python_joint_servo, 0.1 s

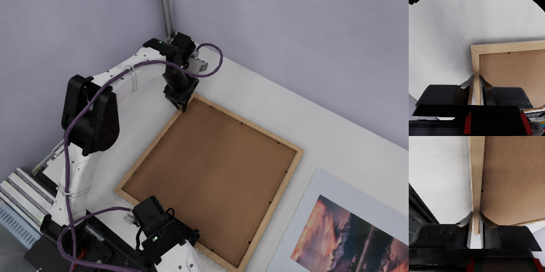R joints 70 121 89 -48 9 -23, 170 62 22, 19 10 -98, 98 3 19, 17. L joints 4 138 120 -58 7 3, 493 327 28, 24 -10 -96, 0 -99 11, 17. Camera 137 -6 756, 37 26 -89, 57 -82 0
right.servo_j([1.220, 2.112, 1.548, -0.840, 0.162, -0.396])
right.gripper.move(0.017)
left.servo_j([0.075, 2.409, 2.095, -1.013, 0.124, 0.050])
left.gripper.move(0.017)

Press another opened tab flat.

right.servo_j([1.218, 2.136, 1.496, -0.833, 0.124, -0.400])
right.gripper.move(0.000)
left.servo_j([0.046, 2.486, 2.170, -1.058, -0.021, 0.015])
